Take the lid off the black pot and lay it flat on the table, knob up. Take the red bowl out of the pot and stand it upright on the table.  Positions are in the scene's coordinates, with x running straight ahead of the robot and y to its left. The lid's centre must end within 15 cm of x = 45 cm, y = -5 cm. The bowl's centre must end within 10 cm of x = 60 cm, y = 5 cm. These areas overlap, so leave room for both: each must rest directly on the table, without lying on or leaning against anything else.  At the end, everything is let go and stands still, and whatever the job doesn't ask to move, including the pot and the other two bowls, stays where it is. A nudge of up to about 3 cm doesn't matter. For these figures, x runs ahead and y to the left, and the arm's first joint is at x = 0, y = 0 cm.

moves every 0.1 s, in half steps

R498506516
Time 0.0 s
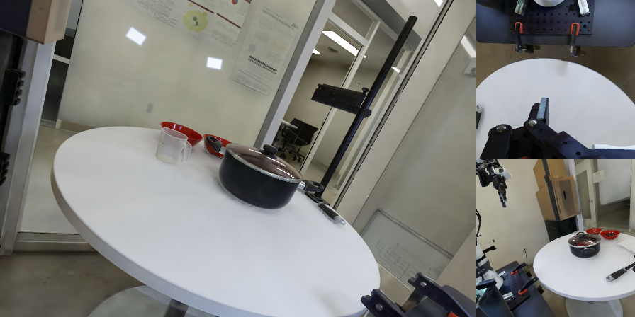C514 R543449323530596500423524440088e629384267

R497512532500500502500
R496528568500500506500
R494538600500500508500
R495550630500500510500
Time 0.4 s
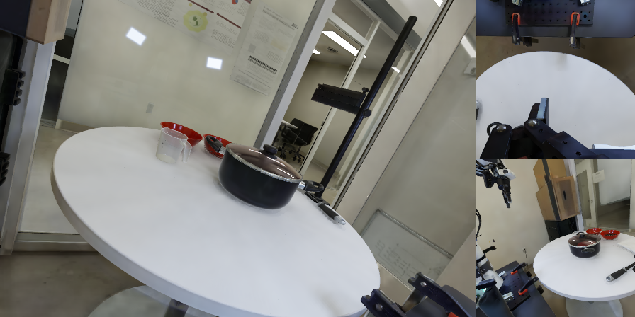C514 R542453331526597500422521441088e627383270

R494558646500498510500
R492562654500498510500
R492564654500498510500
R490564652500498508500
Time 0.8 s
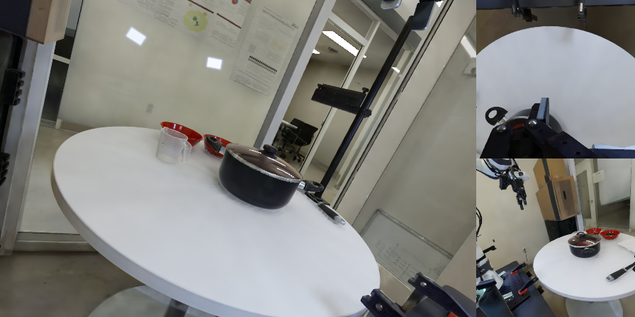C514 R541462353520598500420516442088e620380278

R490564652500496508500
R488564652500496508500
R486562654500496510500
R482560656500498510500
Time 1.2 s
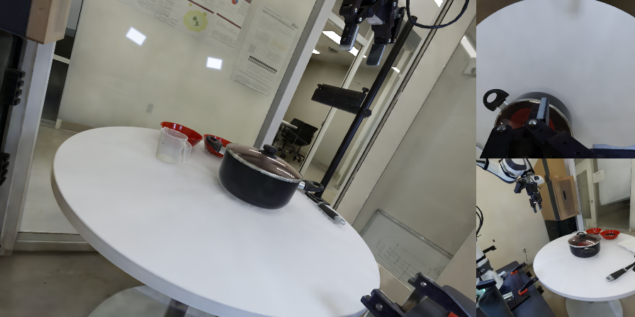C514 R540473374514599500419511442088e612378290

R482560658500498510500
R482564658500498508500
R482566658500496508500
R480570659500496508500
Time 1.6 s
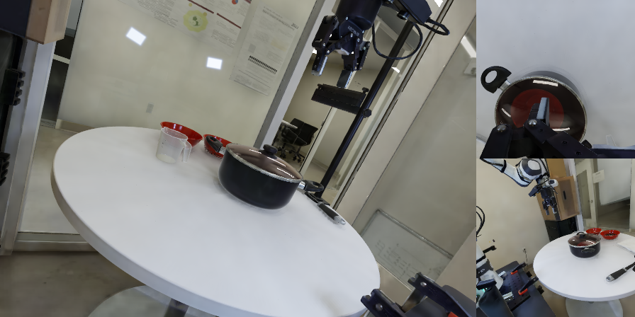C514 R538483395508600500418506443088e604378306

R480572661500496508500
R482576658500496508500
R482580658500496506500
R480586655500496506500
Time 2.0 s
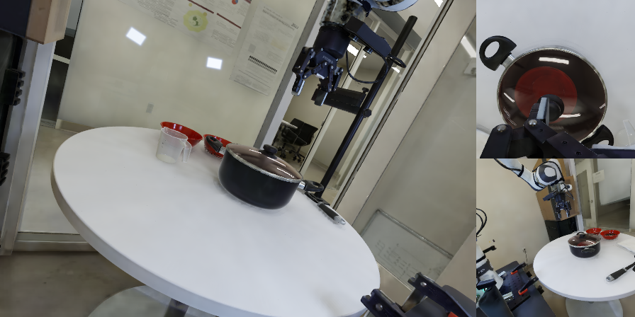C514 R537495416504600500418503442088e597384323

R478592653500498506500
R479592639500498506500
R481590626500498506500
R482572598
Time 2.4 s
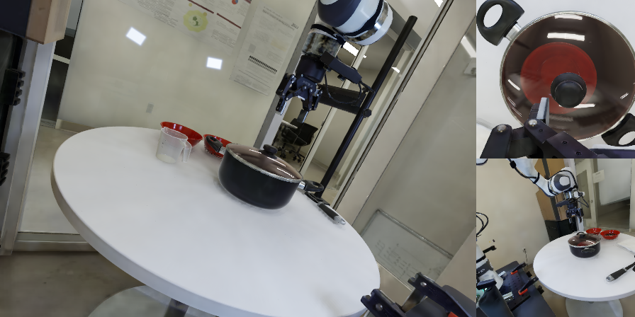C514 R536510433502600500418501443088e591393339

R484554574
R485526548
R487506532
R491494522
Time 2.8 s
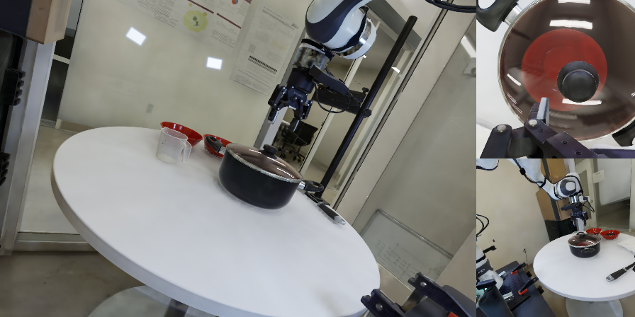C514 R535516439501600499418500443088e589399345

R494490518
R496492514
R496494512
R498496510
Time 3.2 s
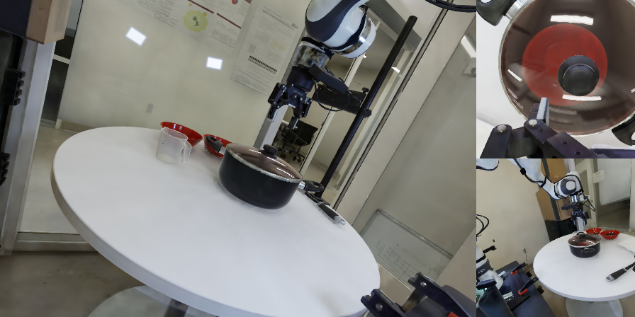C514 R534515440500600500419501442088e589399346

R500498506
hold
hold
hold
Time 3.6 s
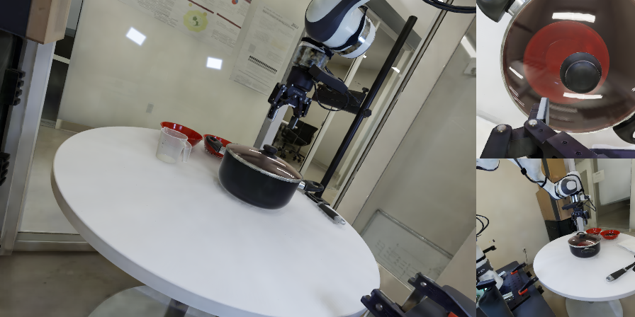C514 R534515441500600501419501442088e589399346

hold
hold
hold
hold
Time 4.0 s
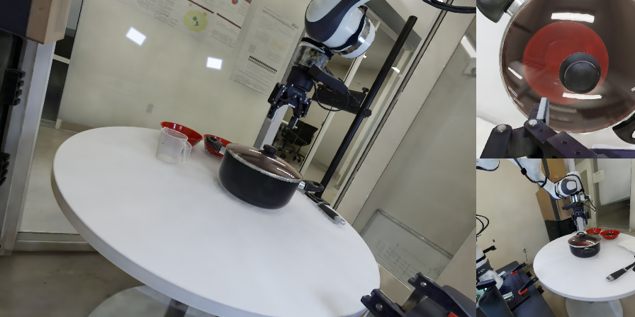C514 R534515441500600500419500442088e589399346

R504514498
R506528500
R508552502500500500490
R510570504500500500489
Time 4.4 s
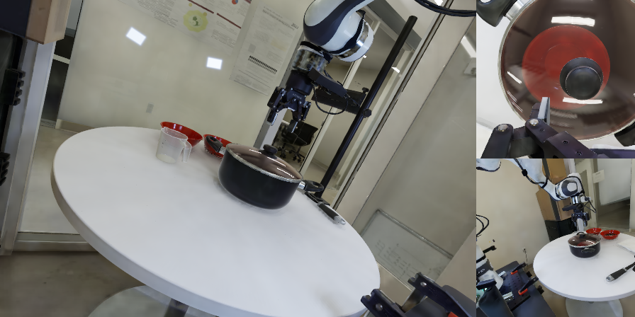C514 R535518440501600499419500442082e588401347

R506578506502500502486
R504578506504500502495
R500562506504498502494
R498544504
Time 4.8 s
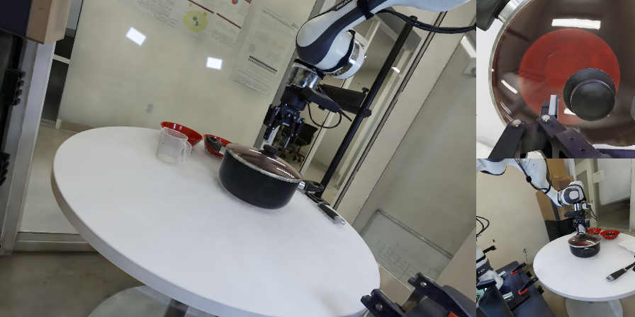C514 R536529440501600497419499442071e587405351

R498528506506498502500
R498520506506500502500
R498518506506500502500
R498520506506500502500
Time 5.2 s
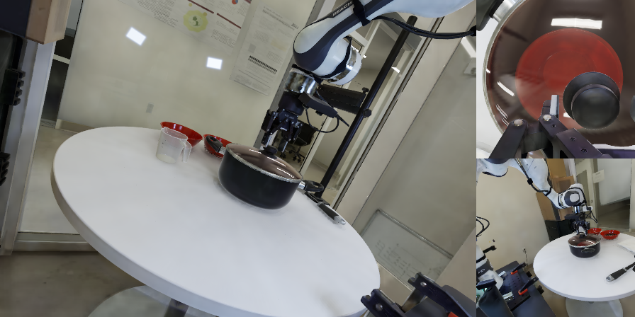C514 R536532440501600497419499442070e586406352

R498516506506500502500
R500512506
R500508504
R500504504
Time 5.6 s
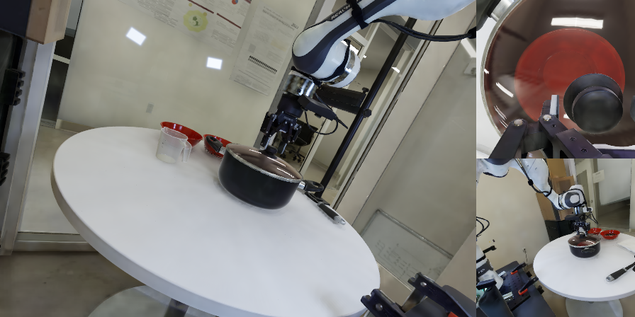C514 R536534441500600498419499442070e586407353

R498502504506500502460
R498502504506500502460
R500504502504500500460
R502504498502500500460
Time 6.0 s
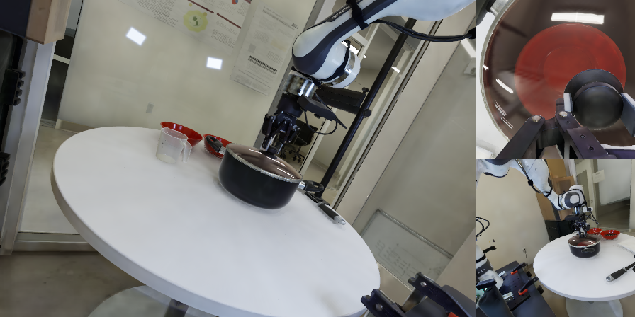C514 R535534442499600499419499442047e586407353

R504502496502500498460
R506502498502500498460
R506502498502500498460
R506502498502500498460
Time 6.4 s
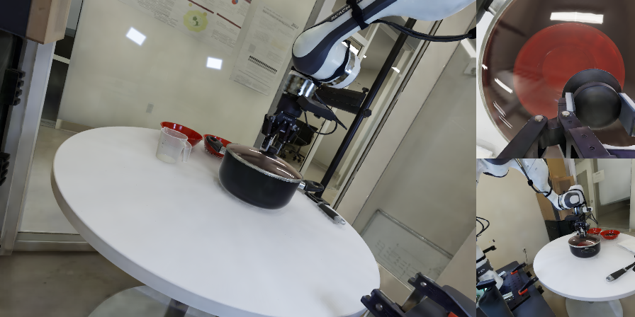C514 R535534442499600500419499442045e586407353

R506502498
R506502498
R506502496
R506502496
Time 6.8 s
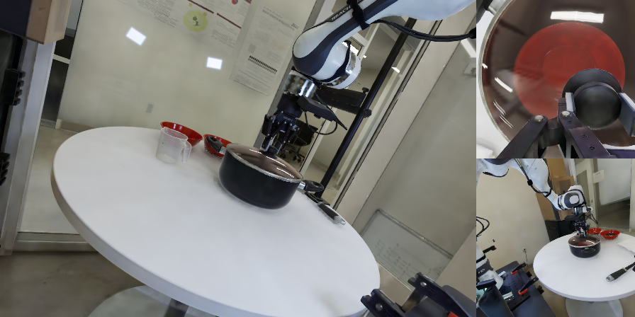C514 R535534442499600500419499441045e586407352

R506486496
R506468496
R510438488
R514410480
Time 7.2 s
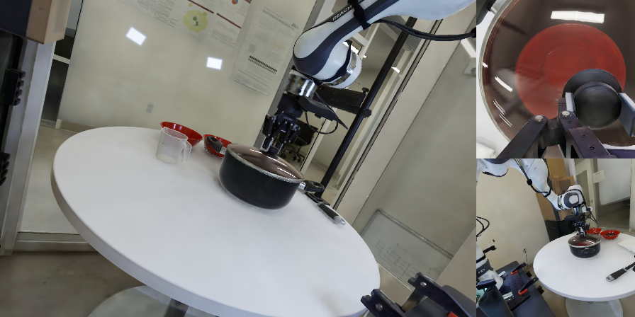C514 R536533441500600501419501441045e587405352

R515404470
R515404462
R509420468
R503436478
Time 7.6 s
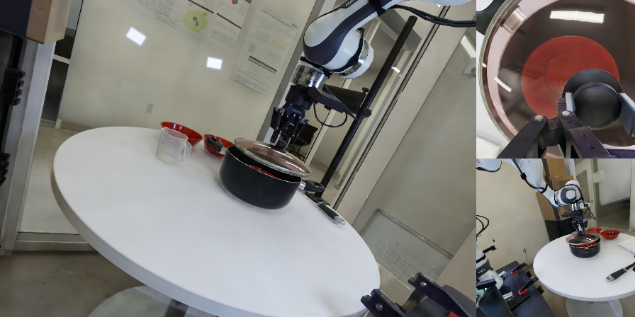C514 R539526437501600501420502441045e589400347

R498450488
R494456494
R492458498
R490458500
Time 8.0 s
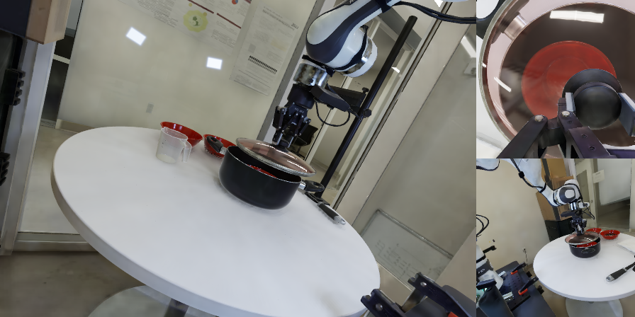C514 R539525436501600501419502441045e589399346

R490460500
R490468500
R490482500
R490496500
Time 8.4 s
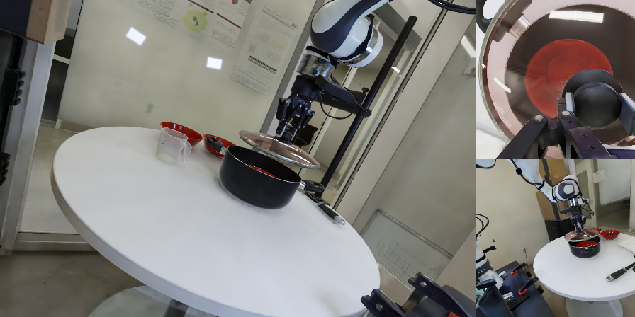C514 R539519436501600501419502441045e590397344

R490506502
R494510502
R496510504
R496510506
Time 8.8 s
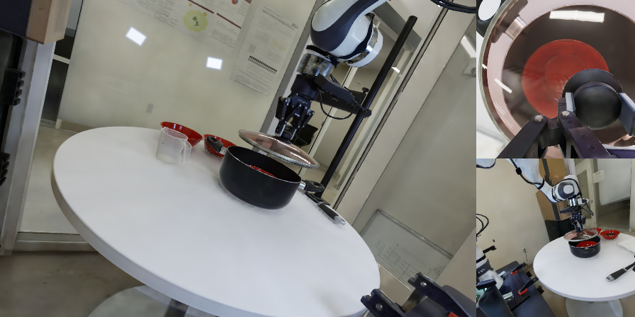C514 R539519435501600500419501442045e590397344

R496508506
R496506506
R496504506
R496502504
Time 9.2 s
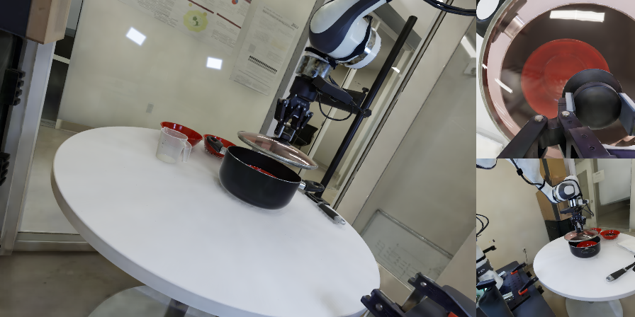C514 R538520436500600500418500442045e590397344

R498500504
hold
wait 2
R510500484
R517500466
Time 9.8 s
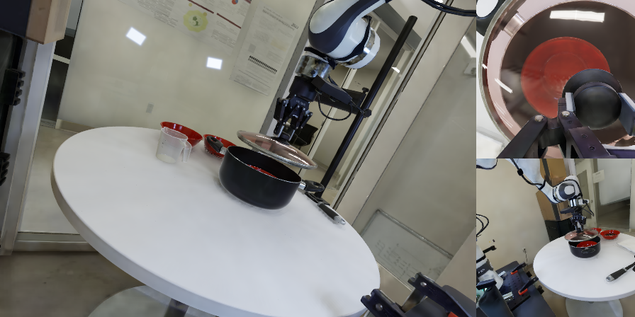C514 R538521436500600500419500442045e590397344

R534500429
R551496395
R569490358
R580484336
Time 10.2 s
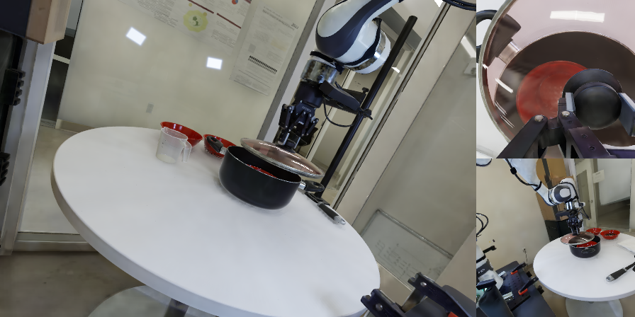C514 R543523425501600498419500442045e592393339

R588480322
R592478316
R594478316
R594480318
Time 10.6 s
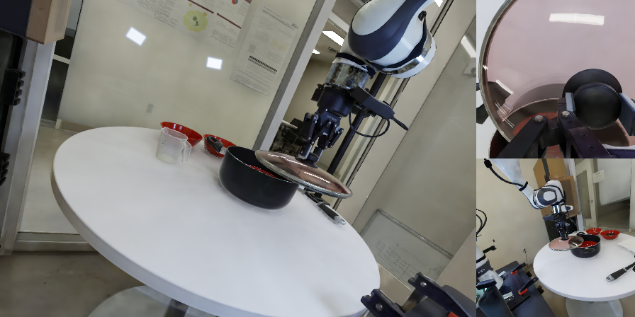C514 R553523402501600497419499442045e598384325

R590502330506500502490
R584524342506500502490
R565562378506500504490
R548592413506498504490
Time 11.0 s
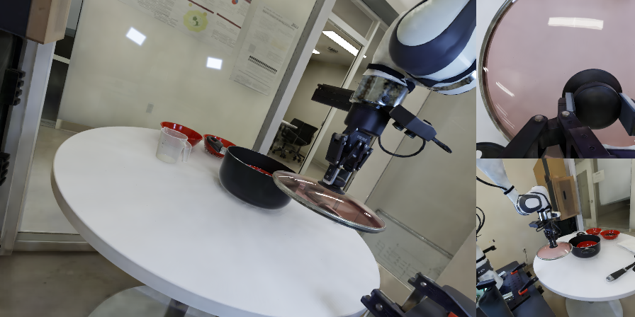C514 R563528382501600498418500442045e603380314

R529614449506498502490
R515628474
R508630490
R504626496
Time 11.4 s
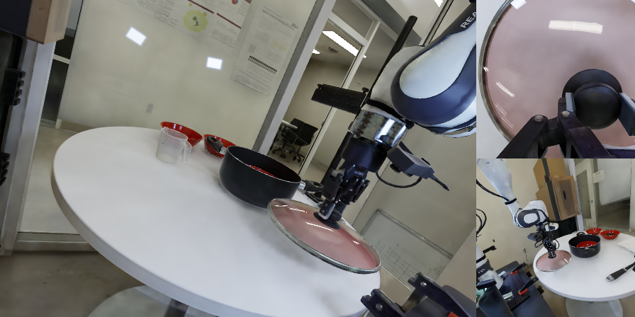C514 R566545377500600499419500441045e598385326

R500604500
R496584502
R494558504
R494538502
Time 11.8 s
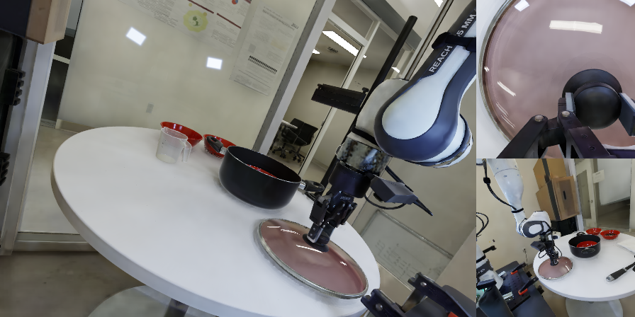C514 R566558378500600498419499441045e592393338

R496520500
R498506498
R502504492502502500523
R502504492502502500523
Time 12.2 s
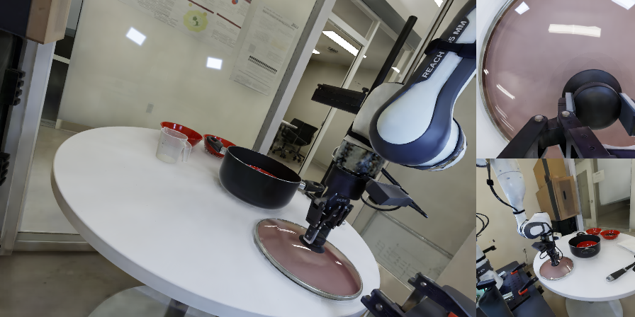C514 R565559379500600499419499441048e590394340

R504504490502502500523
R504504490502502500517
R506504488502500500508
R506504486
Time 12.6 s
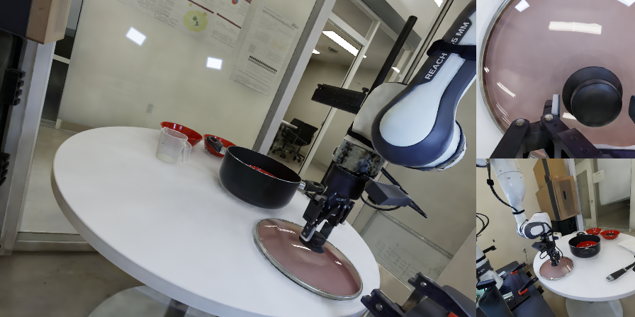C514 R565559379500600500419500441068e590394340

R506504486
R504502490
R502500496
hold
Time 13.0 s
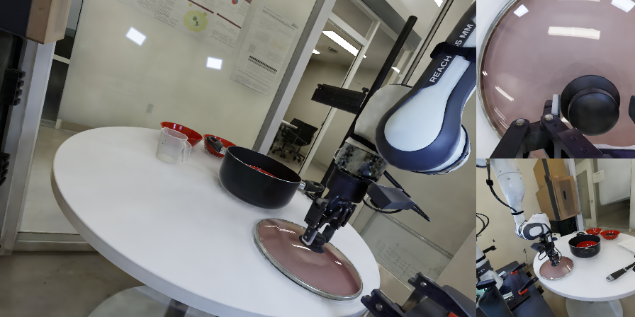C514 R566560377500600500419500441068e590394340

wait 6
R500482500
R500464500
R500424500
R502388498
R494354508498496498500
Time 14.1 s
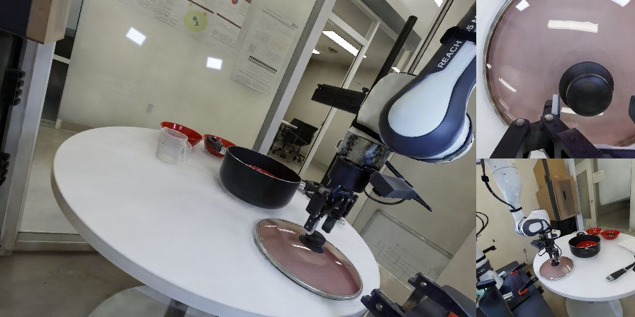C514 R564552379499600501419500441068e593390334

R490334520498494498500
R469350549498484498489
R448376573498476498489
R426422598496470498483
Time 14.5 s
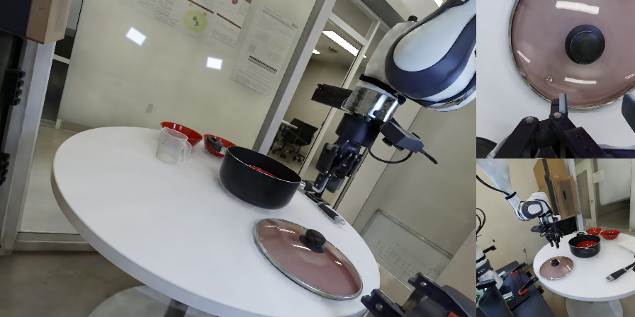C514 R559531388501600504423503436056e600382320

R413462614494468500492
R405490626492466500485
R399510632492464498491
R397522637492464496486
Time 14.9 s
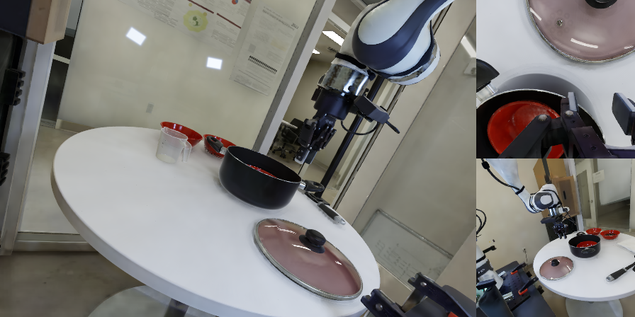C514 R547525405500600505434504425039e597385327

R393526639492464496493
R397532631492470498492
R403536620492478498500
R422536594492484498500
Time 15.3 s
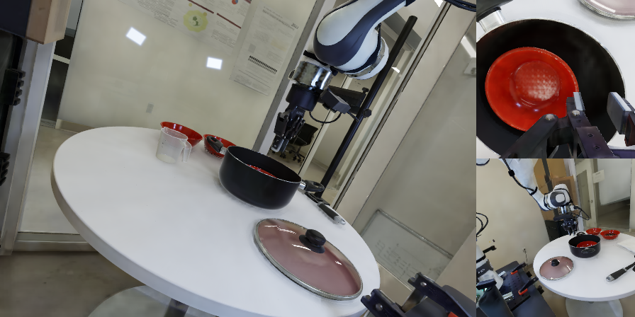C514 R534528423500600505443504418031e591394341

R438534572492490498500
R459526543492492498500
R473516523492492498500
R484508510494494498500
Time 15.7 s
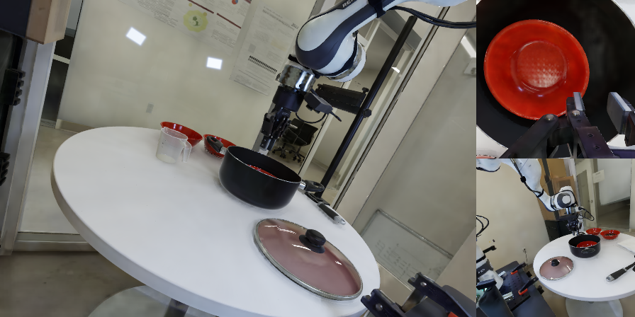C514 R529531430501600504444504417031e587401347

R488502504494494500500
R490500500494494500500
R492502498494494500500
R492502498494496500500
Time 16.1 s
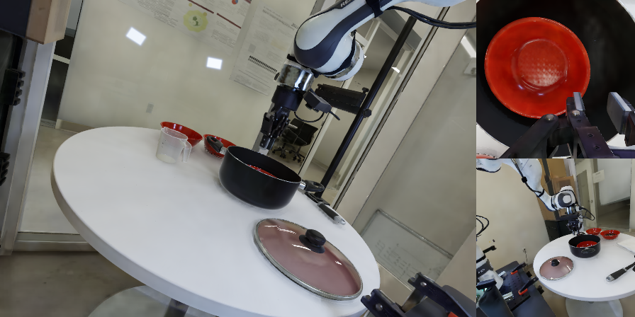C514 R529531431501600503446503416031e587402348

R492504498
R494504498
R496502498
hold
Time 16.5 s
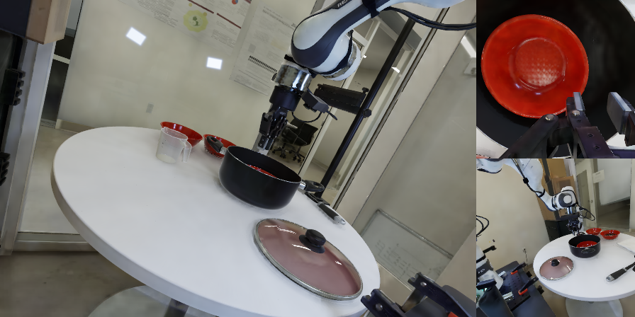C514 R528532431502600502447502415031e587402349

hold
hold
hold
hold
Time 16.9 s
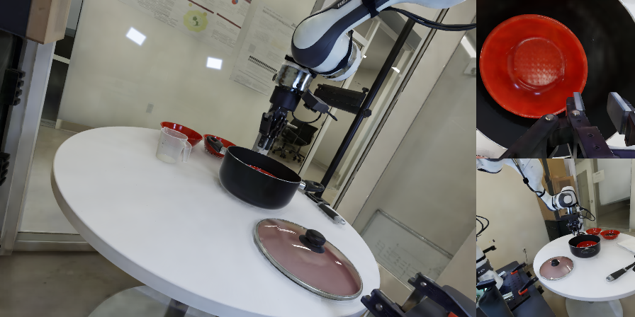C514 R528532431501600501446501416031e587403349

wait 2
R502516498
R502532500
R502566500502500498500
R502594502
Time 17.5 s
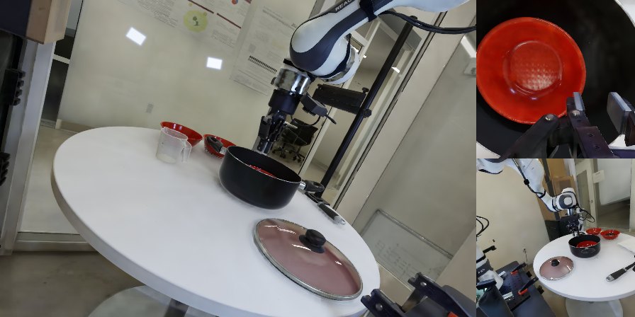C514 R528535429501600499446500416031e586404350

R500614506
R500624512508500500500
R498612516508498498500
R498596520510498498500
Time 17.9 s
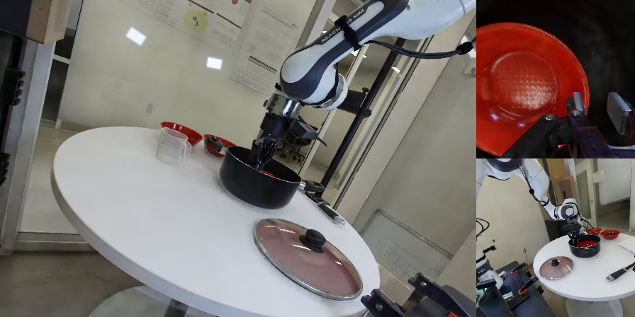C514 R529552428500600498446498416031e584412356

R495570522510498498500
R495552522510500498500
R497530522510500496500
R498518520510500496500
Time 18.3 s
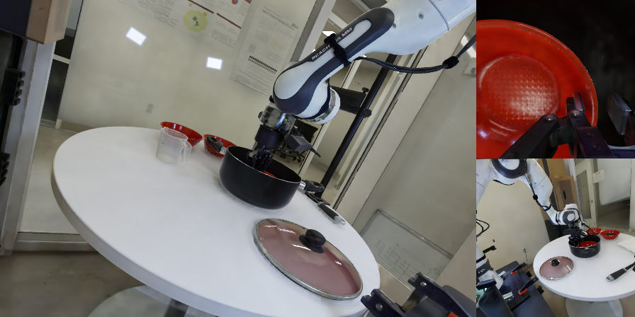C514 R528559428500600498447498416031e582417359

R498510518510500496469
R498508516510500496469
R500506516510500496471
R500506514510500496481
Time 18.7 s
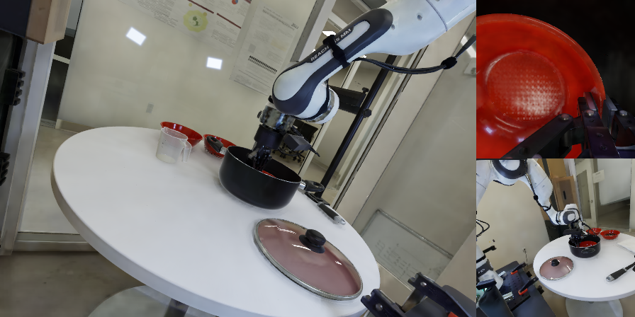C514 R528559430501600500447500415010e582417359

R500508510508500498490
R502508504504502498490
R502508502502502500490
R502506500
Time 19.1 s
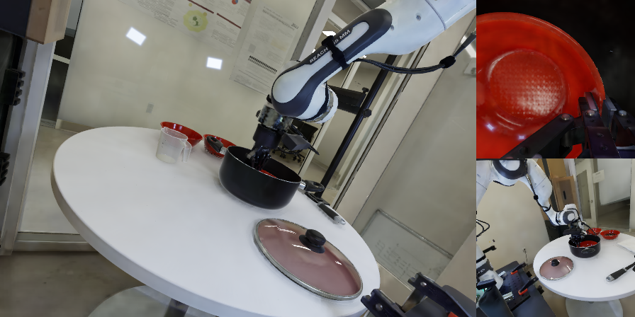C514 R528559431502600502447503415010e581418358

R502490500
R504474498
R504438498
R504402498
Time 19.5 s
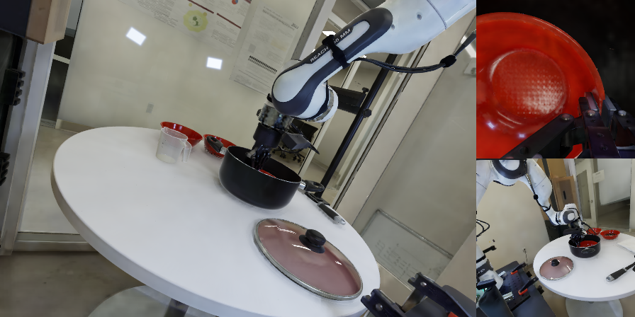C514 R527557432501600503446504416008e581416357

R504362496510500492491
R510334486522500483493
R509332468529500475500
R509338452533500471500
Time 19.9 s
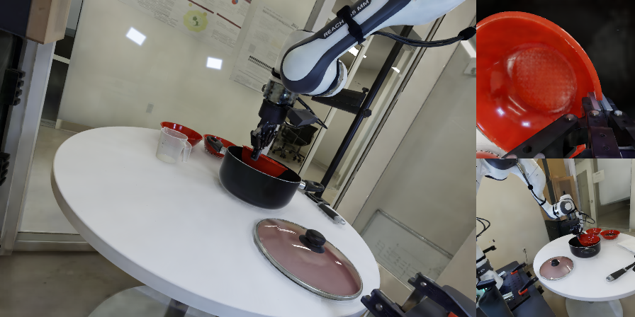C514 R526539435507598516448518417004e580407350

R507370444525502475500
R509404440520502482497
R517438452510504488497
R527462467504504492497
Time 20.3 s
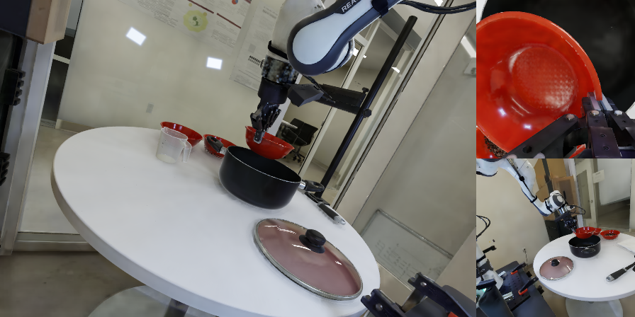C514 R522528430514595528450531419004e578399340

R529472477500504494497
R528474483
R524474483
R520472484
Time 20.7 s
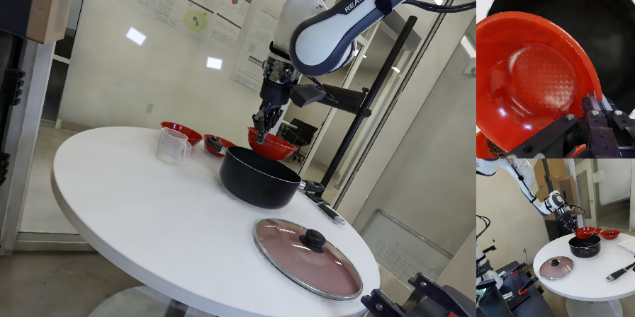C514 R524527429516595528450532420004e579399339

R516474484
R512480486
R506488490
R500498494
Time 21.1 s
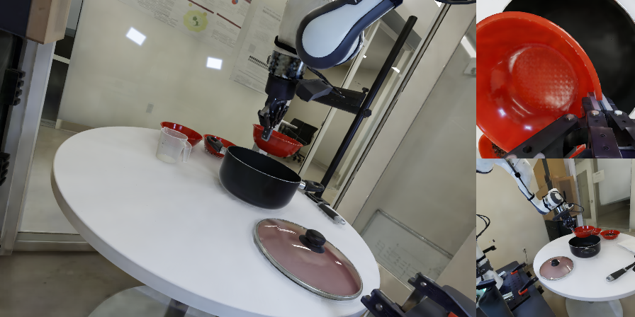C514 R527524428517595527449532420004e580396336

R498504498
R496506500
R496506502
R496504504
R496504504
R496504504
R496504506
R496504506
R498504506
R488504490
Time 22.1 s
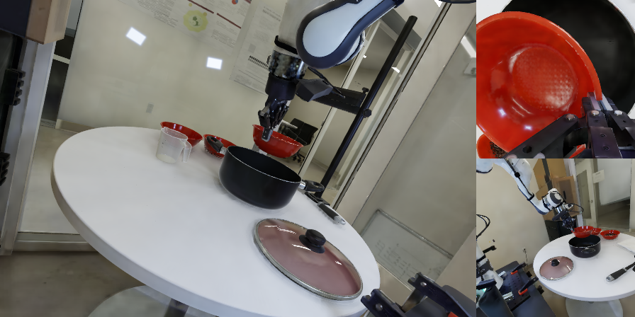C514 R526524427517595527450532420004e580396336

R477504475
R454502437
R440500405498500502497
R427500374
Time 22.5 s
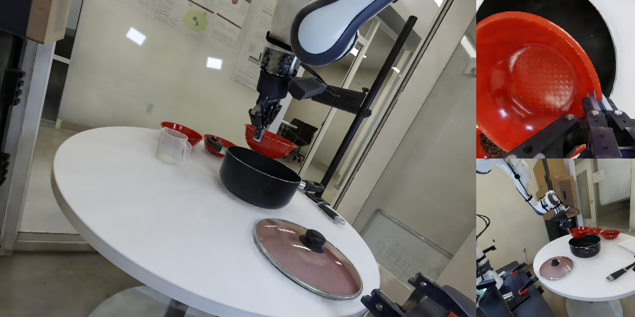C514 R519526419516595527449531420004e578396334

R424494356
R426488348
R430482346
R434490352500500500497
